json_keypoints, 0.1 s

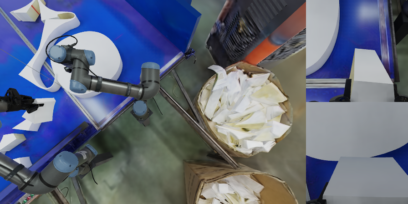R 400 -219 543, 25 -10 -96, -25 -97 3, 73. L 379 114 544, -9 -52 -85, -100 1 10, 31. Camera -279 -241 1481, 18 -17 -97, -68 -73 0
{"right": {"points": [369.5, -206.7, 658.6, 411.2, -173.5, 541.4, 388.2, -263.6, 544.7]}, "left": {"points": [390.0, 176.4, 646.0, 353.9, 114.4, 546.5, 405.0, 114.0, 541.4]}}

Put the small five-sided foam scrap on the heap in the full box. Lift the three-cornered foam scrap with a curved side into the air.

{"right": {"points": [366.3, -235.5, 680.8, 408.6, -223.0, 566.1, 390.3, -273.1, 566.3]}, "left": {"points": [385.4, 144.0, 664.6, 364.2, 79.2, 565.4, 383.9, 75.8, 565.3]}}
